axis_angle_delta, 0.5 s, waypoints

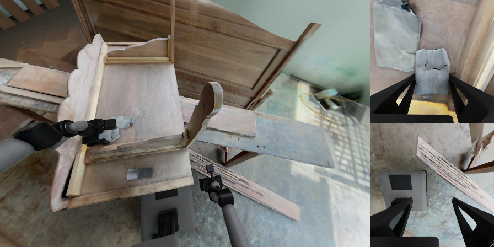R 180 -300 -177, 18 -1 -98, 0 -100 1, 89. L 486 226 37, 2 -17 -99, -99 -15 1, 69. Base. Camera 283 -90 586, 37 -15 -91, -16 -98 10

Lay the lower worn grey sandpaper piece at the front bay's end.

right position: 0.0 0.0 0.0; rotation: 0.70 0.50 0.51 0.1
left position: -1.2 -0.7 8.5; rotation: -0.21 -0.40 -0.89 3.2; gripper: 2.8
